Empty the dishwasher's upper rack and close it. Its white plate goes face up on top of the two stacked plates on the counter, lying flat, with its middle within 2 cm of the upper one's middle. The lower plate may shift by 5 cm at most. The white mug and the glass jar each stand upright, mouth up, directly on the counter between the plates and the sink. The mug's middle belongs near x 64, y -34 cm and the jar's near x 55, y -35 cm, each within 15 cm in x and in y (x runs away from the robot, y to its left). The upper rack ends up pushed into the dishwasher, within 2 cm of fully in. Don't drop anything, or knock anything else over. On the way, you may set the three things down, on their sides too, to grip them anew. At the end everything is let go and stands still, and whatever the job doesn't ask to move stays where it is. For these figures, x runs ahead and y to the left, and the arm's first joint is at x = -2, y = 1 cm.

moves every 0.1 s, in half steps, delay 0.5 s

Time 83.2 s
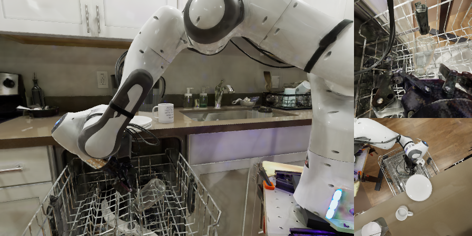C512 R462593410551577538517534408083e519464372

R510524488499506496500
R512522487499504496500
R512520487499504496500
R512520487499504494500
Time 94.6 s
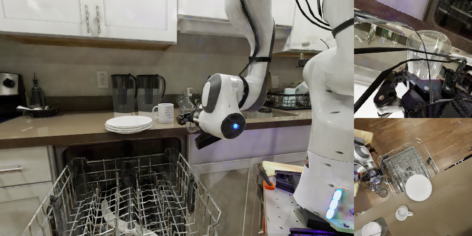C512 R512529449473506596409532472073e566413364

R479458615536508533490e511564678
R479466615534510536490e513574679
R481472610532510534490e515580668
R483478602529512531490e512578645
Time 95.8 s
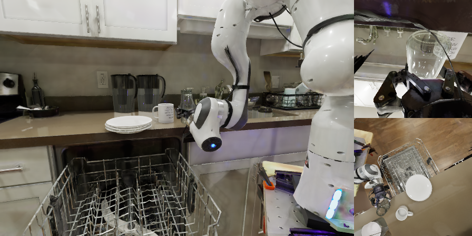C512 R511527479481477595402505482073e563430401

R506458536519510504490
R504458528519510502490e504516518
R503458524519510502490e503514514
R505458523518510500490
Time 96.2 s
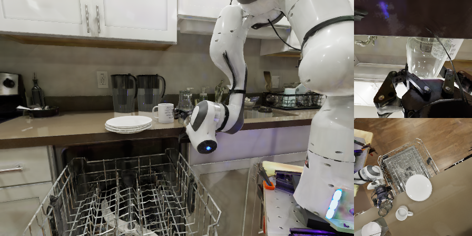C512 R509527481481474595402501481073e563433405

R507458525518510500490
R505462522516508499490
R503472516512506498490
R502482508507504496490
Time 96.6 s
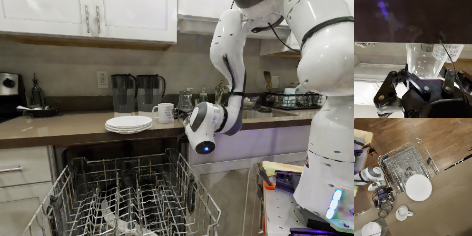C512 R509528483482473595402499481073e564435408

R500492502
hold
hold
hold
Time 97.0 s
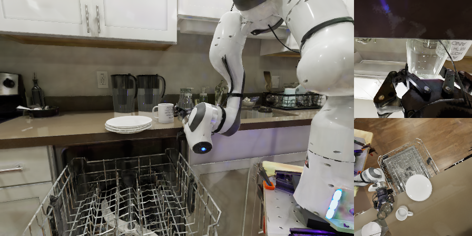C512 R510524485486468594401498484073e565436409

hold
hold
hold
R500508498
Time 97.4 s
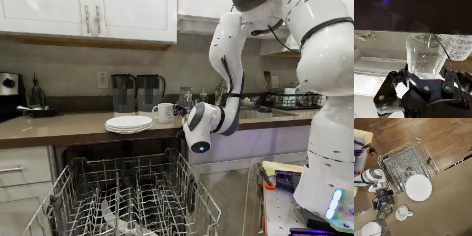C512 R510522486487465593401500486073e565437410

R500516498
R500518498
R500520498
R498520498e502520520
R496520501e502522520
R497518503
R499518506
R501516506
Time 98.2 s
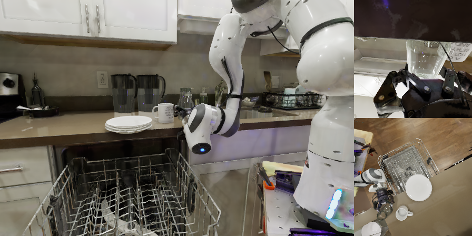C512 R510524486487466593401500486073e564438411

R501510506
R501506506
R501504506
R501504506
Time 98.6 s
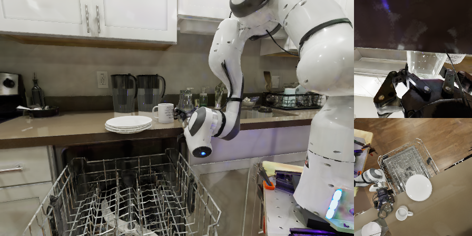C512 R510527485485465593401501485073e564440412

R501504506
R501504504
R500504502498500500514
R500504500498500500510
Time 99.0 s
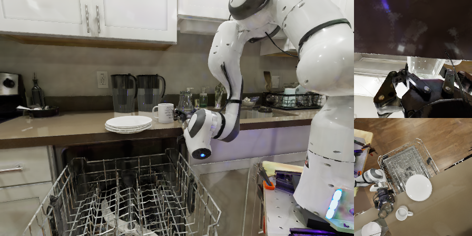C512 R510528485486465593401500485073e564442413

R500504498498500500510
R498504498498500500507
R500506498
R500506498
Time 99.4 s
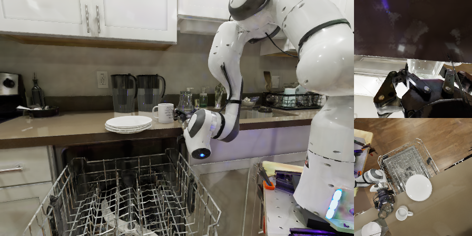C512 R510528486486465593401500486073e564442414

R500506500
hold
hold
hold
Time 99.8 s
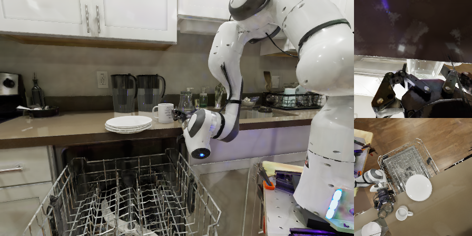C512 R510528486487465593401500486083e564442414

hold
hold
hold
hold
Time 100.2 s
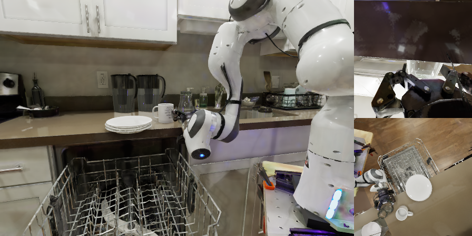C512 R510528485486465593401500485083e564443414

hold
R501500496
R502500489
R504500472
R509500457
R514498430500500498500
R518494410
R518490423e503492495
R509488418500500492460e500490492
R503490416499502488460
R503490416499502486460
R493492409500500482468
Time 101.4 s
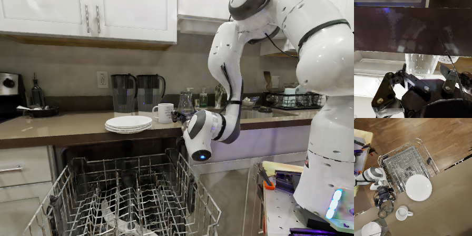C512 R509529480485466593401500484083e564442414

R482492408499498478476
R476494405501498475485
R483490428502498481494e481490479
R478488427502498479500e479488478
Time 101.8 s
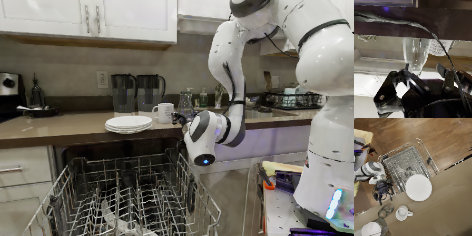C512 R508529469483468593401503483068e563442413

R478492423501498477500
R473494414500498473500
R481494428502498479500
R476496425501498477500
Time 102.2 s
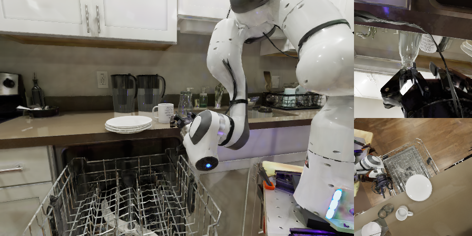C512 R504531457479473594402512482039e561441411

R474498424501498475500
R470500414499498474500
R477500431499498478500
R475504430497496478500
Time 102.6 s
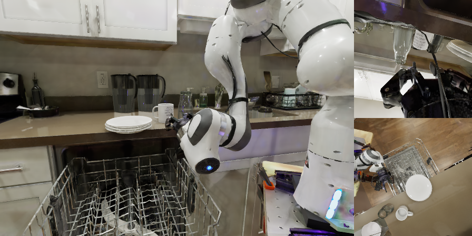C512 R498531447475477594405521479039e559440409

R474506428497496476500
R468508419496496472500
R478506433497498478500e470484457
R475508430497498476500e468484454
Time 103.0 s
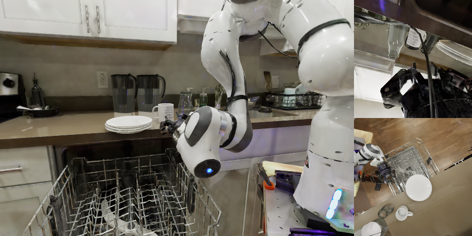C512 R493531436471482594408531478039e556440407

R470508427499498474500
R461504420498496472500
R468500437500498480500
R470504437497498478500
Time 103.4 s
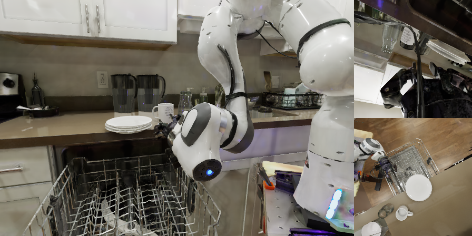C512 R488532426467487594412540475039e553439404

R469508433497500476500
R465512422496498472500e468494454
R475510438498500480500e471494459
R478516433498500480460
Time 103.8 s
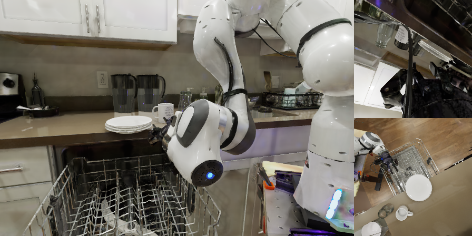C512 R483533415464494593418550471039e549439400

R481522428497500478460
R479530419497500474463
R483540412497500476472
R489546408497500476480
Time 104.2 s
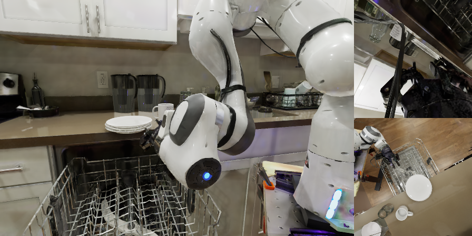C512 R477534405461500592424557468039e546438396

R493552409497500478489e442536449
R501538436501502484500e454526457
R504538440503502483500
R503540438503502483500
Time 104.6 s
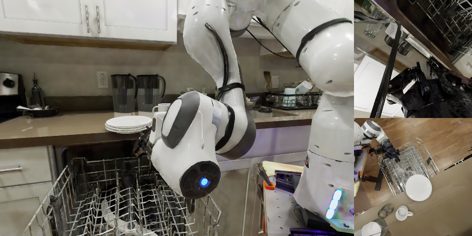C512 R473537394459505591431564466015e541440392

R503546430502502481500
R504536444503504485500
R506538441505504485500
R507540437506504482500
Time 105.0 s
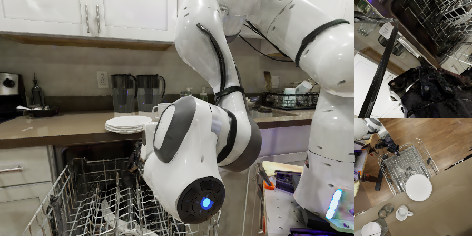C512 R471543381458513590438569461000e534445387

R507546427506502482500e455540432
R508536443507502486500e462530438
R506536440507502486500
R505536436505502485500
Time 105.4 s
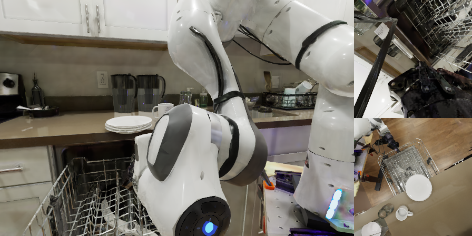C512 R470549371458518589444572459000e529449383

R503542428505502483500
R507534445505504485500
R508538441505504485500
R507542437506502482500
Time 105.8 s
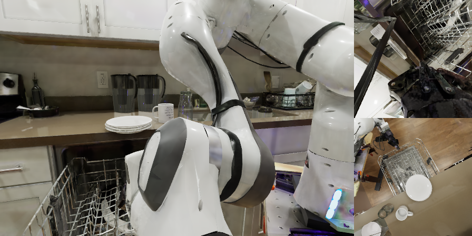C512 R469556361458523588450575457000e524455378

R507546429506502480500e474538424
R509556425505500474500e475540421
R507564425504498471500
R506556441503498475500
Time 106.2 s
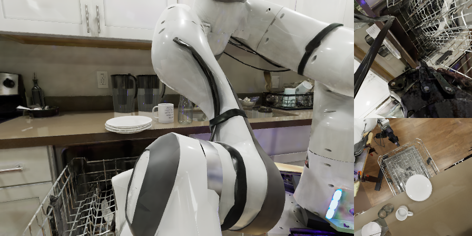C512 R468561351459527587456578455000e520460372

R508564460499498467500
R510574471498498460500
R512582481496496454500
R513588485495496450500
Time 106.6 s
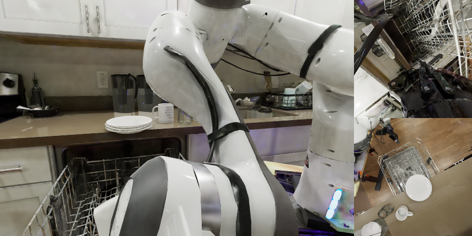C512 R468568341460532586465581453000e517466366

R516588488494496450500e493526487
R517584492494496454500e495524487
R516566497496496464500
R515554501500498471500
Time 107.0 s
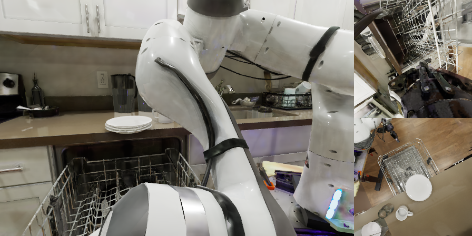C512 R468577333463540584480584450000e515471362

R515546503501498477500
R515542503500500482500
R513536503501500485500
R513532505501500487500
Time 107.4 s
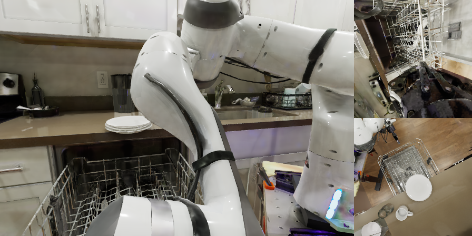C512 R468589331471552580501584446000e514476362

R513528505502500489500
R512526508502500491500
R512524510503500493500
R510522510503500493500
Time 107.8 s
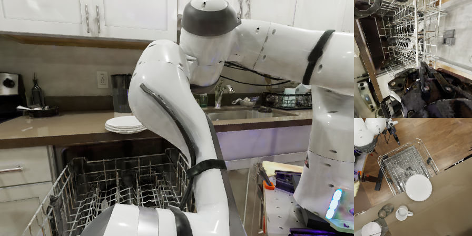C512 R468595331475556579511583445000e514479363

R512516508
R511512504
R511508504
R511508504
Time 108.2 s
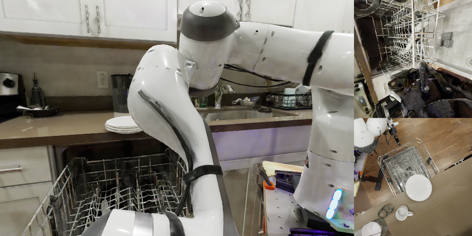C512 R468599332477558578514582444000e514481363

R511508504
R511508504
R511506502
R508502500
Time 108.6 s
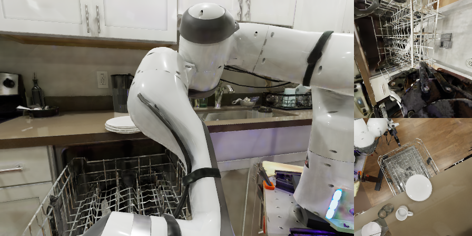C512 R468600333478558578515581444000e514482363

R505498497
R501496496
R498494498
R496494501
R497494503
R497494505
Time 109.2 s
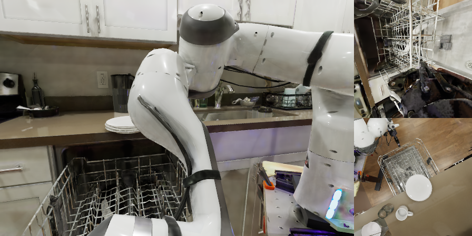C512 R470602333479558579516581444000e514482363

R499494504
R498494502
R500496500
hold
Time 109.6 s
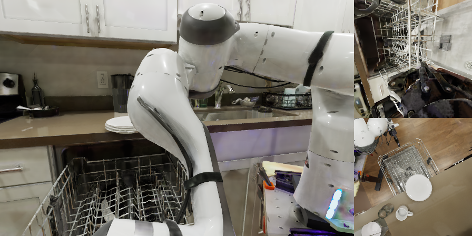C512 R470602332479558579517582445000e514482362

hold
hold
hold
hold
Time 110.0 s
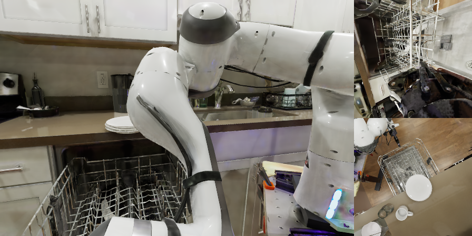C512 R469601333479557579516582445000e514482362

hold
R499500513
R496500521
R493500532
R491500537
R490502539
R490502539
R487502537
R486502538
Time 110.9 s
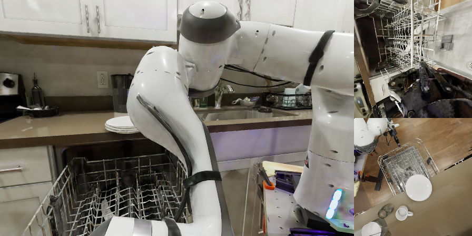C512 R469601334478556580516583446000e514481362

R484502548
R480502559
R478502570
R475502577
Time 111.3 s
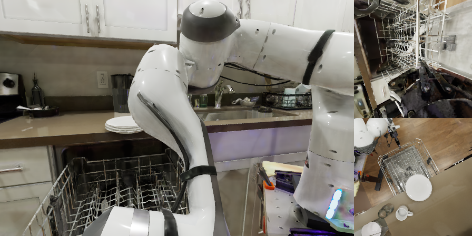C512 R468601339479556580515583446000e514479364

R472502590e512484547
R469502596e512482548
R466502609
R462502620
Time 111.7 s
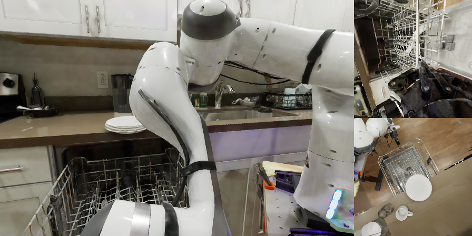C512 R468601339479558579515581444000e514478366

R460502631
R457502636
R462502619
R464502618
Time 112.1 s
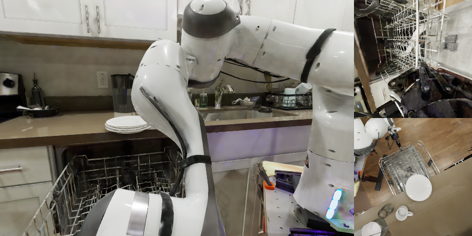C512 R466601346479558579515581444000e515476369

R463502616e521484549
R464502612e519484543
R461502617
R460502621
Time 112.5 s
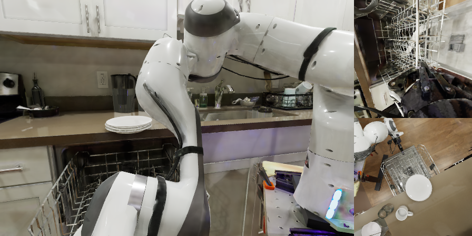C512 R463601359480558579515581444000e517473375

R461502617
R461502623
R459502625
R460502621
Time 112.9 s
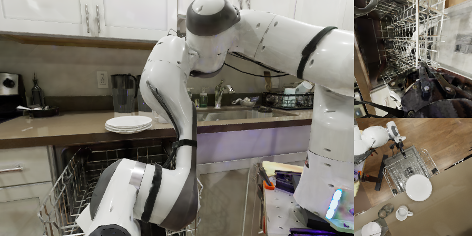C512 R460601371480558579515581444000e520470380

R459502625
R458502628e519506541
R460502621e516508536
R459502623
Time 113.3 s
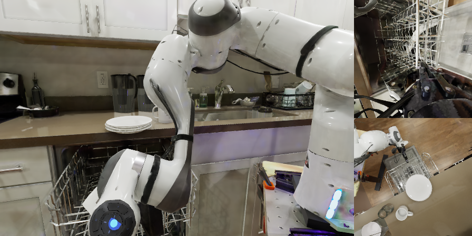C512 R456601383479559578515581443000e522468385

R457502626504496501500
R460502619504496501500
R457502624504496501500
R456502628506496501500
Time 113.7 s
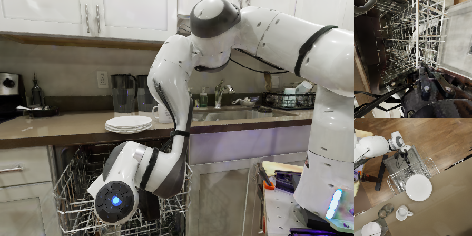C512 R453601396480559578515581443000e524467389

R459502623506496499500
R455502626506496499500
R454502630506496501500
R455502626508496500500e511536532
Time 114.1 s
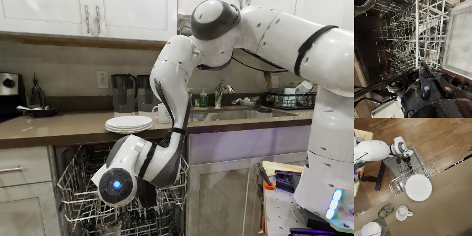C512 R449601409480559578514581443000e526466392

R457502624508496500500e509538531
R459502615508496500500
R462502602508496500500
R466502589508496500500
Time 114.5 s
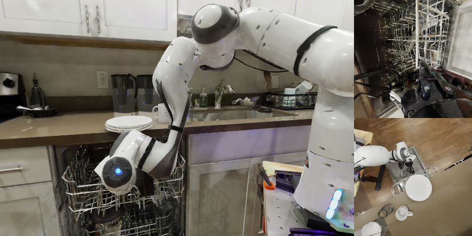C512 R446601421480560577515580442000e528467396

R468502580508496500500
R471502574508494500500
R472502569508494500500
R472502563508494500500
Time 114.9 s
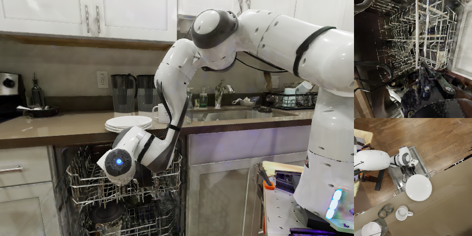C512 R443601433480560577514580441000e529469398

R472502563508494500500
R472502561508494500500
R472502563508494500500
R472502561508494500500
